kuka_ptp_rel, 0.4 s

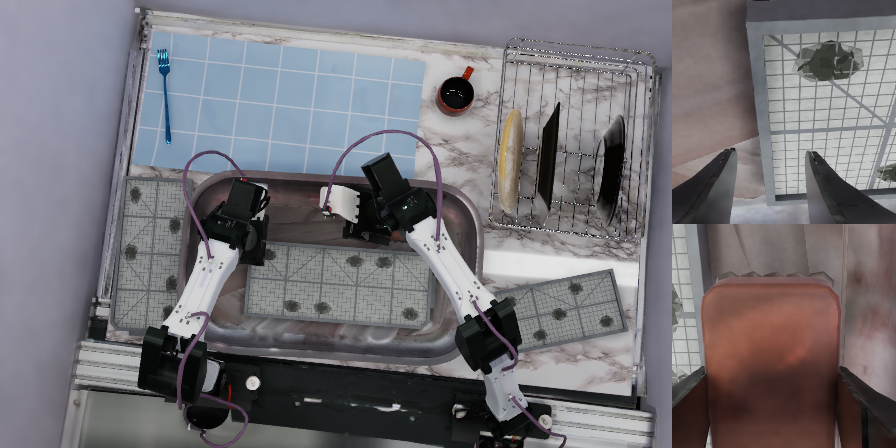R joints 37 127 114 -59 -25 -51, 353 25 89, -6 51 -86, 100 3 -5, 52. L joints -11 92 64 -56 2 -11, 258 251 72, 8 -4 -100, 3 -100 4, 33. Camera 148 55 1505, 14 2 -99, 13 -99 0

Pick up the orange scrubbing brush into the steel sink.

R: PTP_REL {A1 0.02, A2 0.24, A3 0.34, A4 -0.12, A5 -0.04, A6 0.03}
R: GRIP(11.5)
L: PTP_REL {A1 -0.13, A2 0.11, A3 0.29, A4 -0.43, A5 0.08, A6 0.15}
L: GRIP(34.0)
